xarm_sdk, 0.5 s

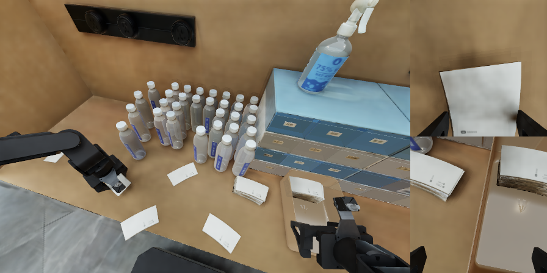R 489 -314 146, 56 14 -82, 25 -97 0, 94. L 475 308 43, -1 -1 -100, -93 38 0, 59. Base. Camera 363 -52 571, 61 15 -78, 27 -96 3
right.set_servo_cartesian([489.1, -313.6, 146.0, 179.8, -35.1, 14.8])
right.set_gripper_position(802)
left.set_servo_cartesian([474.9, 307.5, 43.0, 179.9, -0.6, -112.3])
left.set_gripper_position(504)
base.move(0.0, 0.0, 0.0)

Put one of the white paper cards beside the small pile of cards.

right.set_servo_cartesian([489.1, -313.6, 146.1, 179.7, -35.2, 14.8])
right.set_gripper_position(804)
left.set_servo_cartesian([453.1, 349.5, 42.5, 179.5, -0.2, -91.9])
left.set_gripper_position(459)
